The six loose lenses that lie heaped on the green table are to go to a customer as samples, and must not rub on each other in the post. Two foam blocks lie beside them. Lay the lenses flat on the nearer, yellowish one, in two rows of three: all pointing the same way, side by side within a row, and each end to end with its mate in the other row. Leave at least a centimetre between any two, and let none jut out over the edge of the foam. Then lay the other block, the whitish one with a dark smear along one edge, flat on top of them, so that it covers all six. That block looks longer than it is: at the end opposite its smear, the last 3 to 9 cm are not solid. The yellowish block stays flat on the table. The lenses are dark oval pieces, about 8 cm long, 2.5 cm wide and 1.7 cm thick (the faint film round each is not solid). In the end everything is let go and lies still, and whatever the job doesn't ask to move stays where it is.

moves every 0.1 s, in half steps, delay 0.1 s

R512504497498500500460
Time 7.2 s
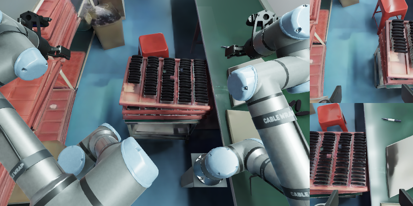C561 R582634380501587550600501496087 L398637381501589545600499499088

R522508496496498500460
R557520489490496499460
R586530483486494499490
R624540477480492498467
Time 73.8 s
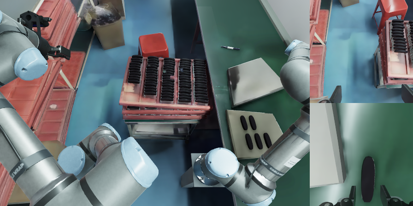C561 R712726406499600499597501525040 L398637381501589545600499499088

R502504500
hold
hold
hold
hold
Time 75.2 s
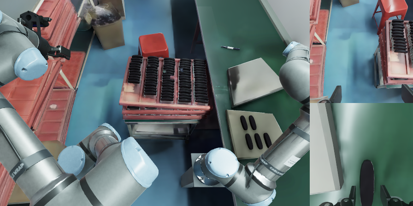C561 R712730408500600500598500522040 L398637381501589545600499499088

R496528502
R496526502
R496524502
R496520500
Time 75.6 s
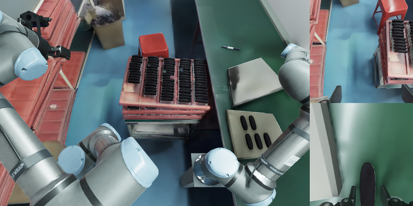C561 R712733408500600500598500522040 L398637381501589545600499499088

R496516500
R496510500
R496506500
R496504500
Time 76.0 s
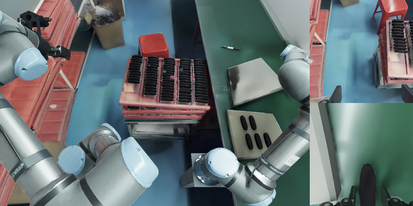C561 R712734408500600500598500522040 L398637381501589545600499499088

R496504500
R496502500
hold
hold
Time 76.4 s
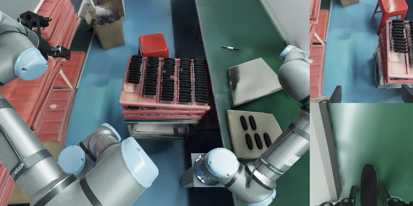C561 R712735408500600500598500522040 L398637381501589545600499499088

hold
hold
hold
R502498502500500500460
R502498502500500500460
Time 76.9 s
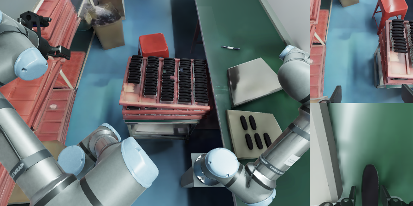C561 R711735408499600500598501522040 L398637381501589545600499499088

R502498502500500500460
hold
R500500500500500500474
R500500500500500500475
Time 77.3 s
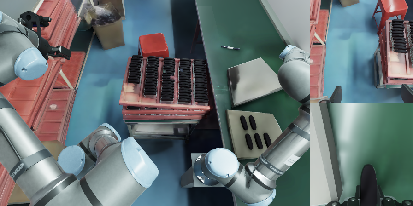C561 R712735408500600500598501522026 L398637381501589545600499499088

R500502500500500500475
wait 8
R500488498
R500476498
R498436498500502500490
R500398500500504500490
R468380471500508500490
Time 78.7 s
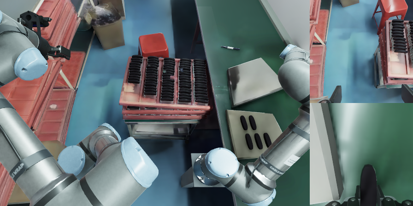C561 R711731408499600499598501521026 L398637381501589545600499499088

R439378443500510500490
R400406407500510500490
R370438380500510500490
R353464365502510500490
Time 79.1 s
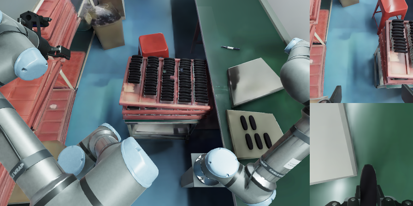C561 R703718400499600499598501517026 L398637381501589545600499499088

R342482356502510500490
R338492352502510500490
R334496349500512500490
R335498347500512500490
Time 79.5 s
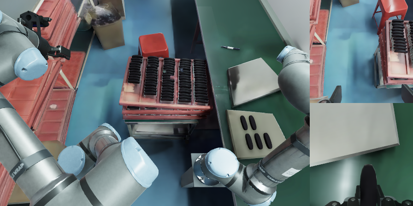C561 R685716383499600500599501513026 L398637381501589545600499499088

R335498347500512500490
R335498347500510500490
R335500347500510498490
R338510350500510498490
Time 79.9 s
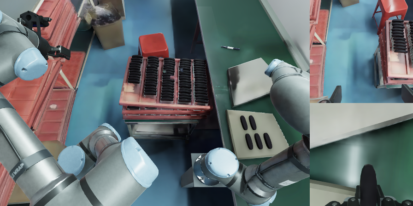C561 R665715365499600500600501508026 L398637381501589545600499499088

R342518354500510498490
R379544387500510500490
R415566418500508500490
R450570452500506500490
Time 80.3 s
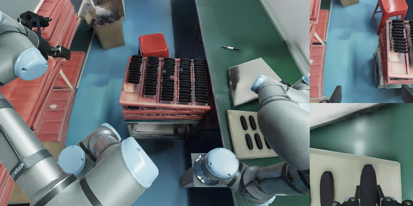C561 R647719349500600500600500504026 L398637381501589545600499499088

R474564474
R487548487
R493534493
R496522498
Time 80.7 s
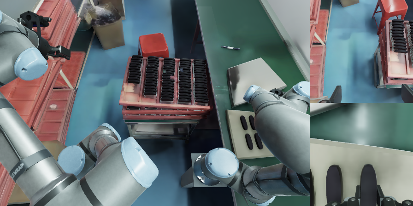C561 R644726346500600500600500503026 L398637381501589545600499499088

R498512498
R498506500
hold
hold
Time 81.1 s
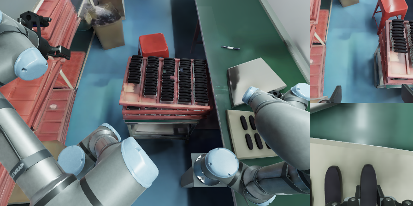C561 R644727346500600500600500503026 L398637381501589545600499499088

hold
hold
R500500498500500500516
R500500500500500500516
R502488500500500500516
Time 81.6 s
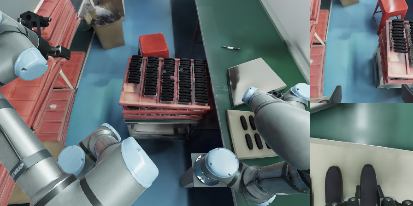C561 R644727346500600500600500503026 L398637381501589545600499499088

R502476500500500500516
R507450509500516500513
R514426519500530500500
R543430560500546500500
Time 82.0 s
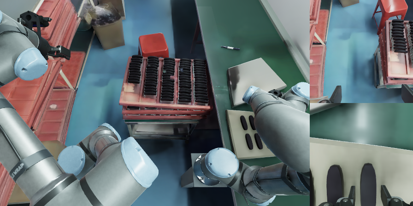C561 R644724346499600500600501500041 L398637381501589545600499499088

R570442596500556500500
R595462631502564500500
R609478652500570500500
R618488663500572500500
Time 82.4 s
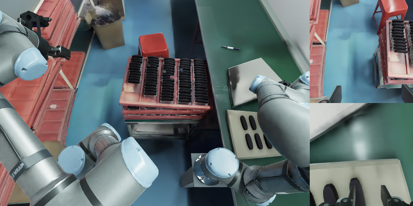C561 R653718358499600500597501476041 L398637381501589545600499499088

R622494669500574500500
R622498671500574500500
R624498671500574500500
R624500671500574500500
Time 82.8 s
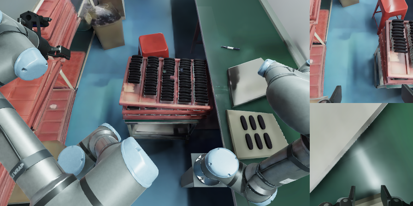C561 R667717379499600500585500448041 L398637381501589545600499499088

R624500671500574500500
R624500671500574500500
R624500671500576500500
R624502671500574500500
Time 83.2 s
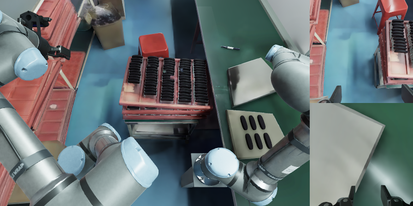C561 R682717400499600500565500424041 L398637381501589545600499499088

R624504671500574500500
R608536648500576500500
R590568624500580500500
R561588584500570500500
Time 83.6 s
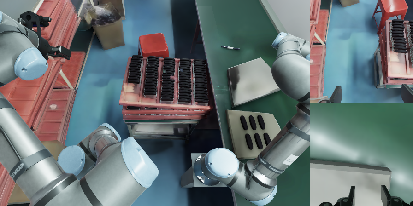C561 R694718417500600500542500409041 L398637381501589545600499499088

R540598552500560500500
R522586528500540500500
R513570513500526500500
R507550507500514500500
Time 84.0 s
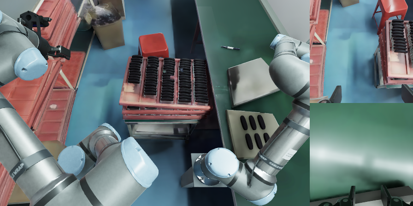C561 R700729425499600500518500402041 L398637381501589545600499499088

R504534502500506500500
R502522500
R502514498
R502508498
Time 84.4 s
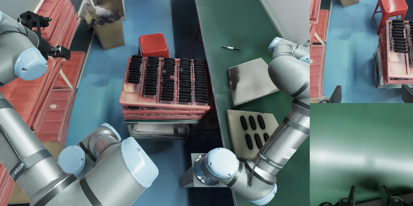C561 R700734426500600500514500401041 L398637381501589545600499499088

R502504498
hold
hold
hold
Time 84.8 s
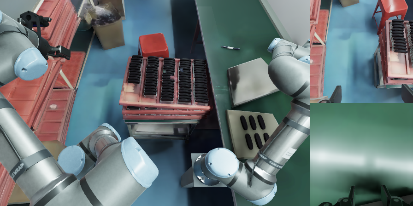C561 R701734425499600500513500401041 L398637381501589545600499499088

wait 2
R486500499500500498540
R472500498500500498540
R450498496500500498540
R432494496502500500540
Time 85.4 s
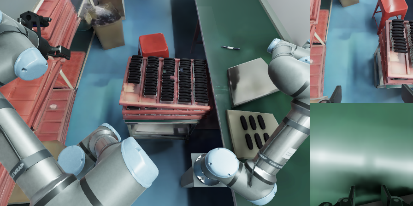C561 R699735425500600500513500401055 L398637381501589545600499499088

R418494495502500500531
R412496494502500500516
R412496494500500500505
R416496493500500500505
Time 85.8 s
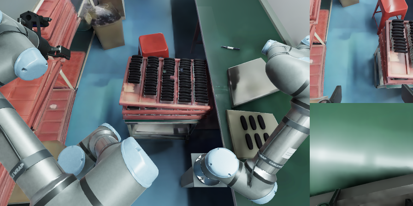C561 R691735424500600500513500401083 L398637381501589545600499499088

R424496493
R430496494
R422496491
R412496490
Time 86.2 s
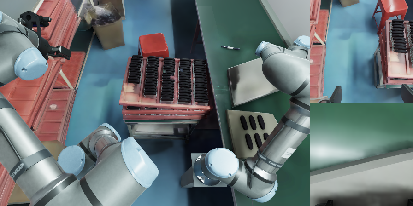C561 R681735423499600500513500401087 L398637381501589545600499499088

R399496489
R389496486
R381496486
R377496485
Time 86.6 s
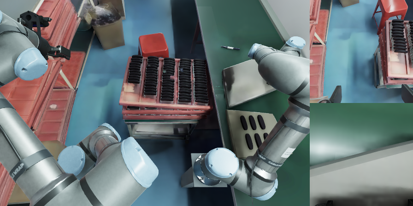C561 R668735422499600500513500401087 L398637381501589545600499499088

R375496485
R375496485
R383496486
R389496486
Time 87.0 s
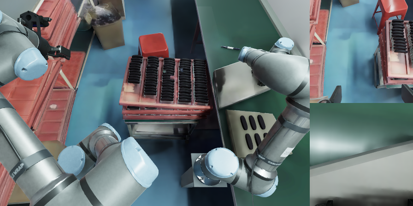C561 R653735420500600500513500401087 L398637381501589545600499499088

R411496488
R429496490
R450496494
R464496497
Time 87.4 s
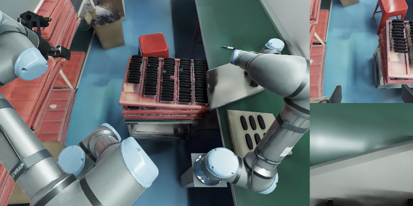C561 R643734418500600500513500401087 L398637381501589545600499499088

R478498498
R486498501
R492498501
R496496502
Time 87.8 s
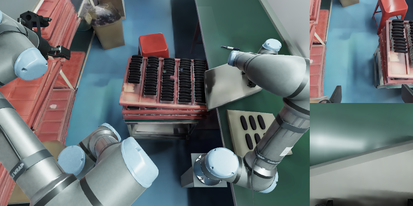C561 R641735418500600500513500401087 L398637381501589545600499499088

R498496502
R498496502
hold
hold
hold
